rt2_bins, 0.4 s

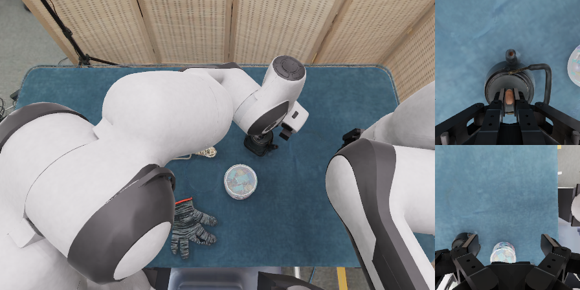R 325 -248 299, -1 1 -100, -100 0 1, 85. L 502 -104 85, 0 0 -100, -87 49 0, 10. Camera 154 1 858, 35 4 -94, 12 -99 0

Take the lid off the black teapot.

0 128 128 128 128 128 128 0 128 128 128 129 128 128 255
